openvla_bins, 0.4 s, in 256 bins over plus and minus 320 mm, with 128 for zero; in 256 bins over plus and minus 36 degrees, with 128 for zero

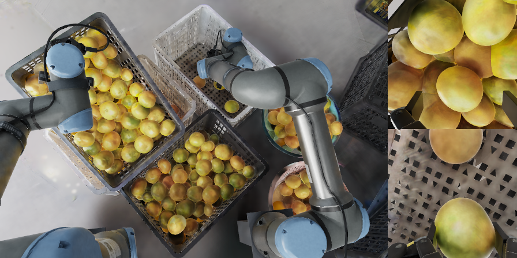R 140 -239 1394, -8 49 87, 35 -80 48, 63. L -401 -139 868, -41 3 91, 91 6 41, 88. Camera 1332, 6 -30 -95

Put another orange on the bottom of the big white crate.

127 129 133 128 128 128 69 125 128 135 128 128 128 255
